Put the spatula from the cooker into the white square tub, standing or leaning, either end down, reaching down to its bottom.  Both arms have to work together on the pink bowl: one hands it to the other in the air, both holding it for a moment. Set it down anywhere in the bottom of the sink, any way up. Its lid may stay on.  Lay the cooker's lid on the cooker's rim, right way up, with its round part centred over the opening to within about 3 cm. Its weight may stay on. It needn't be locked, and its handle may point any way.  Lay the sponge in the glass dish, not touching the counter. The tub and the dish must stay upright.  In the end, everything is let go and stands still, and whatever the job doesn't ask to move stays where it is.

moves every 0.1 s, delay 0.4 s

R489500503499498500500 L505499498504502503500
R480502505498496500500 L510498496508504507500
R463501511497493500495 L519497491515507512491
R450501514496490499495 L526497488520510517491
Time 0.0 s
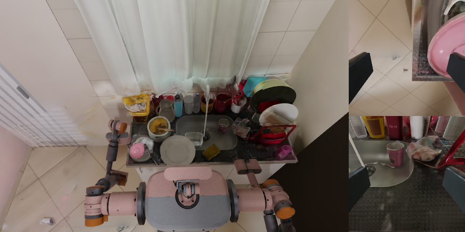C556 R604821392496535594600500504078e622796241 L400824403500600496600500502078e394802343

R440498518494487498495 L530496485523512519490
R435496520493486497500 L533496483524513521492
R434490521492485497493e478531560 L533499482522516522491
R434489521491484496494 L533502483519518524493
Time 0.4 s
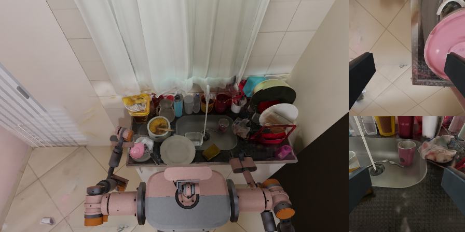C556 R595822394491538592599499510075e621800245 L404823401489599509599511498073e394806338

R434485523491483496493 L530508484512521526500e500508479
R435483523490482495495 L527513485506523527500e513515461
R436480523490481494494 L524515486504520524500
R437479523490481493495 L521514487504517521500
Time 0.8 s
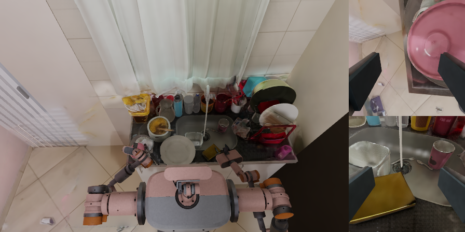C556 R565820402473550583594496533066e614812269 L418822395463580548588547489059e391812325

R435479523489481493493 L515511490503513516500e510509456
R435478523489481493494 L509509492501508510500e507505468
R435480523489481494493 L503505496500503505500
R434483524490481494494e474456580 L500502500
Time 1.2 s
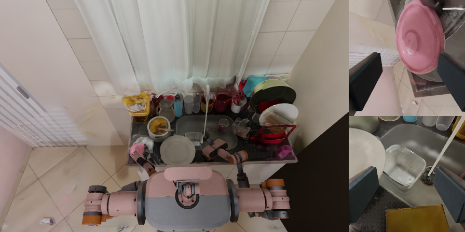C556 R539815410459564565582494558058e600817304 L429826390455558568558577472058e393816312

R439489523493483495500e483457566 Le511502481
R448495523495485496500 Le514503474
R461500517497490498500
R473501512498494500500e496480522
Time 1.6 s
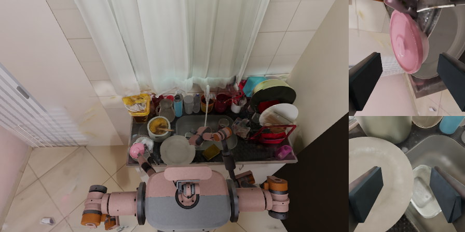C556 R512808418452577541562497578049e584807338 L432828387456551573544584468058e396818300

R487502505499497500500e504489514 Le510501483
R498501502 Le511501481
hold
hold
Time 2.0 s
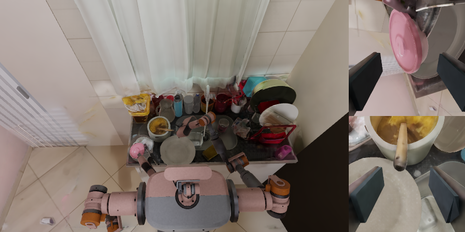C556 R492806426449581528546498589047e577794357 L432829387455551573544584468057e400819294

hold
hold
hold
hold
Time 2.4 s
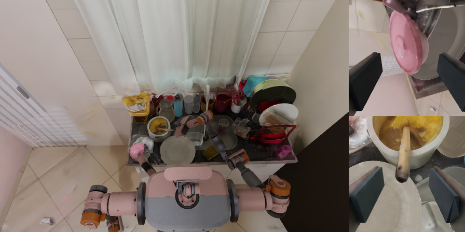C556 R490806427449582527544498590047e577791360 L432829387455551573544584468057e401819292

hold
hold
hold
R495507502500501500500 L498503506
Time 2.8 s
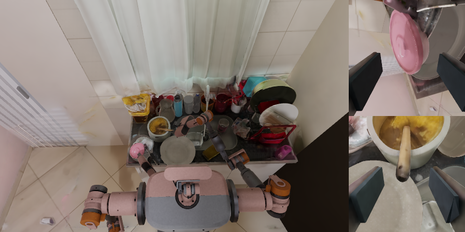C556 R490806427449582527544498590047e577791360 L432829387455551573544584468057e402819291

R490514503500502500500 L495506511
R489516504500502500500 L493510513e504500490
R488516504e505497505 L492513514e505500487
R490515503499501500500e509495509 L492514511
R494513504 L492513510
R494511505 L494510509
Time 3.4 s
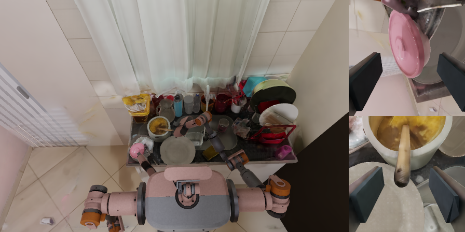C556 R489809428449582528546499589047e577792359 L432830389455552573544584468057e401819291

R493510504 L495506508e503500495
R496506502e506497505 L496502507e504500494
R499502500e509496507 L496501506502500500500
L497498506504500502500
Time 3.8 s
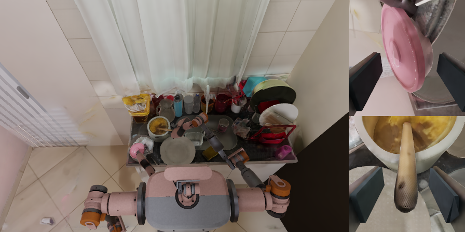C556 R485815429450582528548500588047e578791360 L428835395455551573544584468057e402819289

L497497505505500504500
L498494502509500505500
L500490500512500507500
R500500501501500500494e506497505 L501493500507501505494e502500493
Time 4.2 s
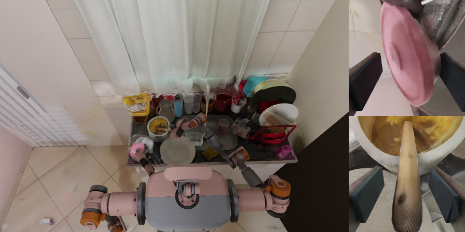C556 R483818429449582527547500588047e579790362 L427836398455550574544585470057e402819288

R500500501501500500494e506497505 L501499500501501502494e504500493
R501501500500500499489 L499501500500499500489
R500500500500500500489 L500500500500500500489
R499500500500500500489 L500500500500500500489
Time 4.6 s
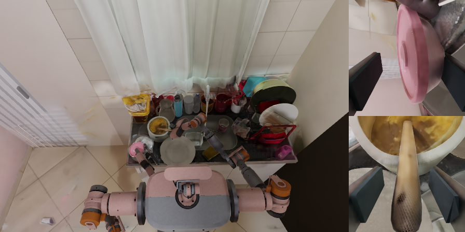C556 R483817429449582527547500588045e579790362 L426833399452536580537591481056e400819288

R500500500500500500489 L500500500500500500489
R500500500500500500489 L500500500500500500489
R500500500500500500489 L500500500500500500489
R500500500500500500489 L500500500500500500489
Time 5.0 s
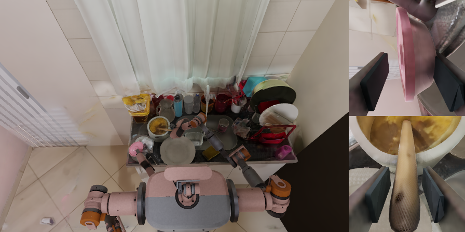C556 R483818430450582528547499588031e580789363 L426833399452536580536591481041e401819286

R500500500500500500491 L500500500500500500489
R500500500500500500491 L500500500500500500494
R500500500500500500494 L500500500500500500494
R500500500500500500504 L500500500500500500494
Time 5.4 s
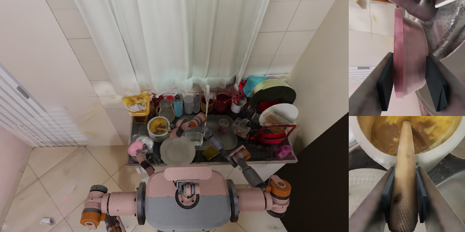C556 R483817430450582528548499588016e581789363 L426833399452536580536591481028e401819286

L500500500500500500504
hold
hold
hold
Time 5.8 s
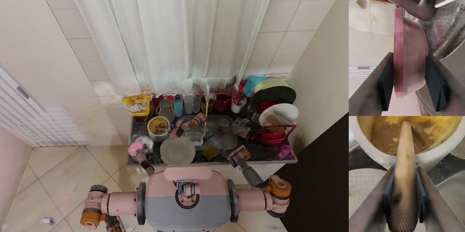C556 R483817430450582528548499588016e581789363 L426833399452536580536591481027e401819286

R505492497 L498491499
R510483494 L496483497
R515474493 L497475498501501500500
R518469494 L500471499501503501500
R524463497 L506463502502506502500e504500496
R528459500 L511458504503508503500e506500497
R540460503500499498500 L524464504502513503500
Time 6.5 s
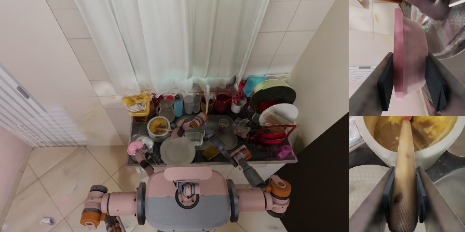C556 R486813428450582527547499588016e582789364 L425829398452536580536591481027e401819286

R550463503499496496500 L536471504502518504500
R559475503497493492500 L552481504502525504500
R564487501495491488500 L562489503501529504500e491499496
R566495499494490486500 L566494504500531502500e491499496
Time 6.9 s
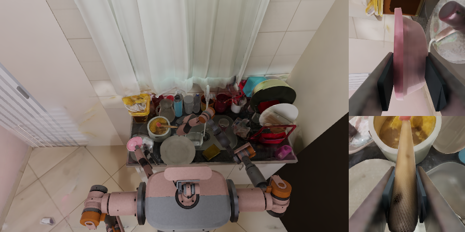C556 R494801426450582527547499588016e587786367 L427816399456532584530593480027e401819285

R566497498495489486500e519487508 L564496504500531499500
R565508498495489486500e517494503 L561497506500531497500
R561517497494490486500 L558495509500531495500e475495530
R552526497496491487500 L555494511500531493500e476492535
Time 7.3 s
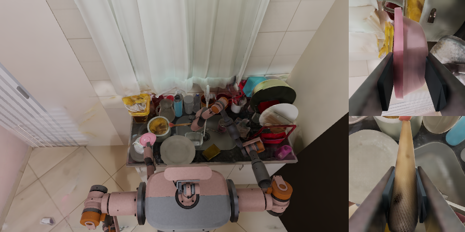C556 R520791427460590517535498593016e599778375 L451808401491529595513595472027e395818288

R542530498497492488500 L553495511499530491500
R529526498498494491500e505510493 L546495511500526493500
R520519498498496494500e498511493 L539496511500523495500
R508509498 L528497508500517496500
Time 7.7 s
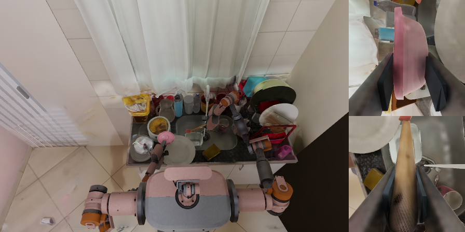C556 R543794426475597506520499598016e606774377 L474807403530530590504594467027e387817295

R502503499 L518497506501511498500e497492520
L509498503500505499500e503500504
Re496503499 L502499502
Re496503499
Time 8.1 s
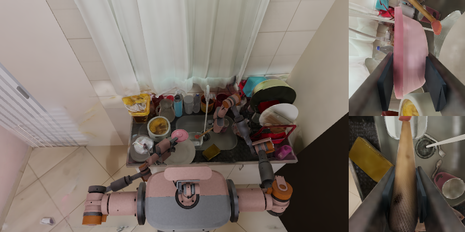C556 R557805426489599502510500599016e611777375 L495805408568524569502594465027e376810316

hold
hold
hold
R497511501
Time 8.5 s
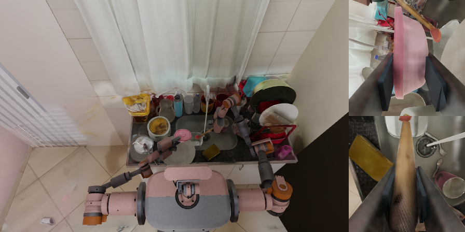C556 R558805426489599502510500599016e610778375 L499806409573524564500594465027e375808321

R494522502501499501500
R490537501500499502500
R487547501500499502500
R488546501500498502500e490523482
R489541501500498503500e489521483
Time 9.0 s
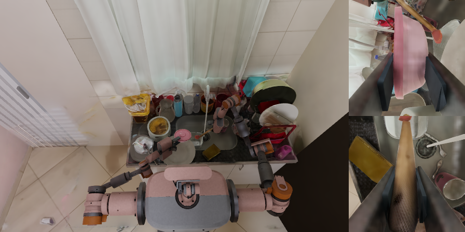C556 R557807426488599502510499600016e610779373 L499806409573524564500594465027e375808321

R491533500499500503500
R494527499499500503500
R496523499
R497521499500500502500
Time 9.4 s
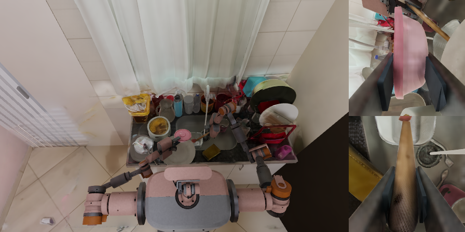C556 R552824427485599502507499600016e608787368 L499806409573524564500594465027e375808321

R498513500
R500505500
R500500500
hold
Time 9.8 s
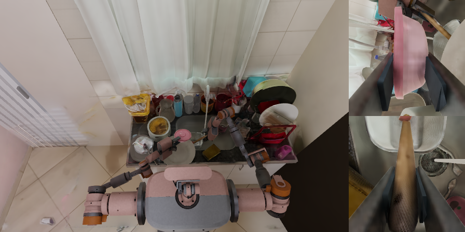C556 R550834427482598502507499600016e607791364 L499806409573524564500594465027e375808321

hold
R500500500500500500527
R500500500500500500527
R501498500500500500511
R501496500
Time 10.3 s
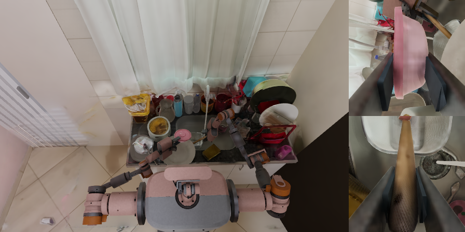C556 R549837427480598502507500600016e607793362 L499806409573524564500594465027e375808321

R502487499
R504478499
R502468496504498505500
R500462492508496508500
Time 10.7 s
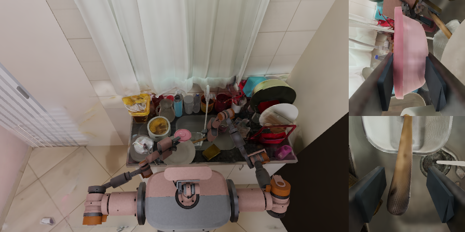C556 R549837427480598502507500600042e607793362 L499806409573524564500594465027e375808321

R494467484512493513505
R488473479515490517505
R486476475518489520506
R484475475520488521505
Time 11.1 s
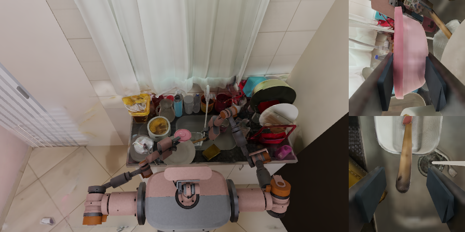C556 R549829426478597503505498600042e608792363 L499806409573524564500594465027e375808321

R481478476523488517500
R479480478525489515500
R475485480526490511500
R473489484527492508500e501519448
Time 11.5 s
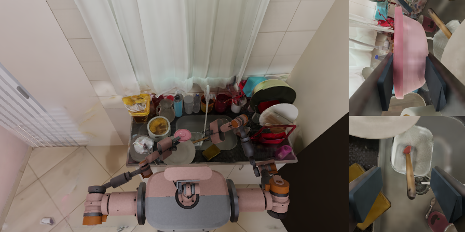C556 R544814417450584520493473596051e618801349 L499806409573524564500594465027e375808321

R471491486529492506500
R471493488529493504500
R472495489525494503500
R475496490522494503500
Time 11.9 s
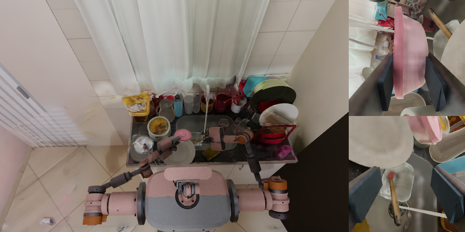C556 R535806409430561538486437577052e624810328 L499806409573524564500594465027e375808321

R483497492515496503500
R489500494508498502500
R494500497504499501500
R498501499
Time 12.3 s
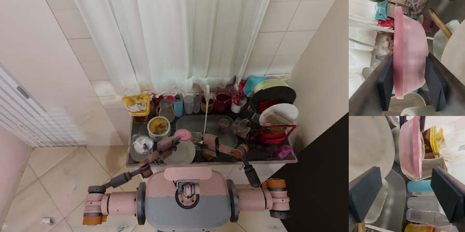C556 R523802405422537550484411542052e624815311 L499806409573524564500594465027e375808321

hold
hold
hold
hold
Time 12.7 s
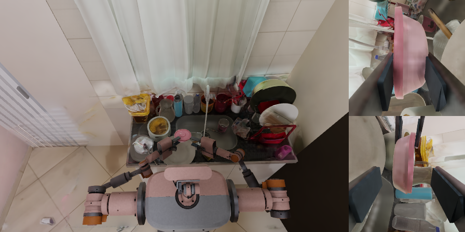C556 R519801403420529552486406531052e625815306 L499806409573524564500594465027e375808321

R493504506
R485509512500500502500
R481510514
R481510514
R482507512
R484505510
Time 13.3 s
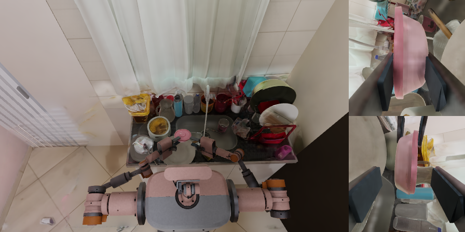C556 R517803405420529552486406531052e624815307 L499806409573524564500594465027e375808321

R491502506499500501494
R497500502499500501494
R499500500500500500489
R500500500500500500489
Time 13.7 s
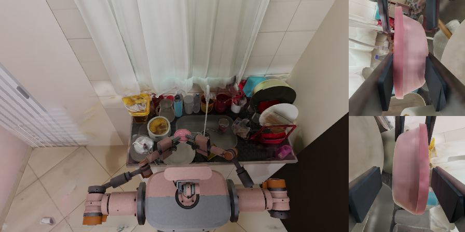C556 R510807410419528552487406531052e618816311 L499806409573524564500594465027e375808321

R500500500500500500489
R500500500500500500489
R500500500500500500489
R500501500500500500489
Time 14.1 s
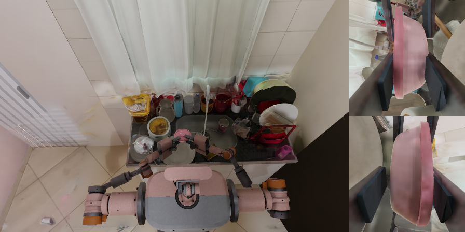C556 R509807411419528552488406532039e616816312 L499806409573524564500594465027e375808321

R500500500500500500489
R500500500501500500494
R500501500501500499494
R500500500500500499494
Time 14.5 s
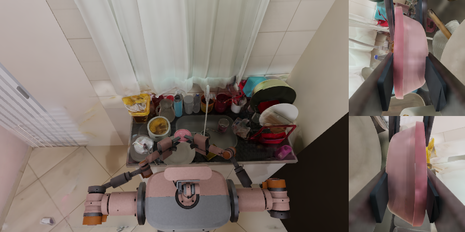C556 R508806411419527552489406532028e616816312 L499806409573524564501593464027e375808321

R500500500500500500504
hold
hold
hold
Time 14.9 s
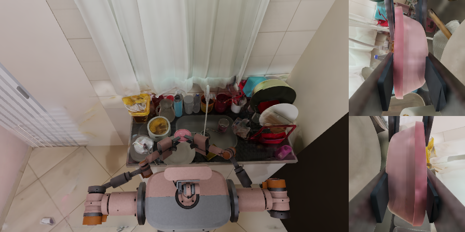C556 R508806411419527552489406532028e616816312 L499806409573524564501593464027e375808321

hold
L500500500500500500521
L500500500500500500521
L500500500500500500508
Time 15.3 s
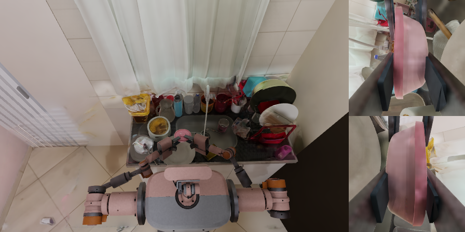C556 R508806411419527552489406532028e616817312 L499806409573524564501593464027e375808321

hold
hold
hold
R510499505 L491497494500495501500
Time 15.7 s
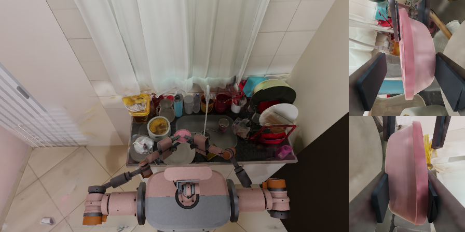C556 R508807411419528552487406531027e616816312 L499806409573524564501593464048e375809320

R521500510 L481495487500489501500
R539503517499502496500 L473499487498484507500e527521453
R552505522497504494500 L468505492496480513500
R562507525495508489500 L466507496494477517500
R567510524493512485500 L466510499493476521500
R568509524493512484500 L467509501493476522500e571509485
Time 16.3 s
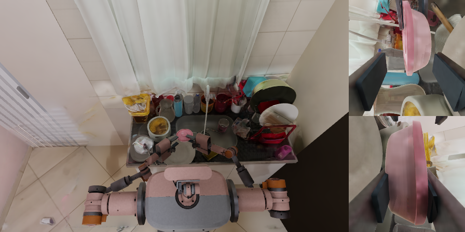C556 R514807413419529552487406533027e620815313 L493804406565526572501594465048e379812313

R568509523493512484500 L467509501493477522500e571504488
R568511523492512483500 L464514499488481521500
R567514523491512483500e521484524 L460515499485485522500
R557527521491511485500 L468513496480501514500
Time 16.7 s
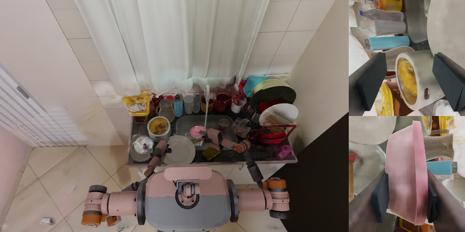C556 R535811422430544557479412541026e629812317 L479807406533543584490590458048e396818305

R548540518491510486500 L478512493476515505500
R528556511491507490500 L482510492475519498500e480493538
R513564508491504493500 L484510492475520496500e473490545
R504559503492503496500 L483508493476522496500
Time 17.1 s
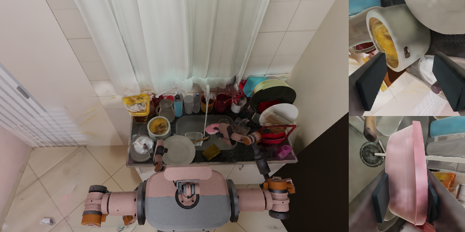C556 R565818433456567560467426558026e637807326 L463814404493564576472572436048e418818307

R501550502494502497500 L483508493476521496500
R500537501497501498500 L484508492476520496500e478483539
R499528500 L484509492475521496500e474481541
R500522500 L484508494478519497500
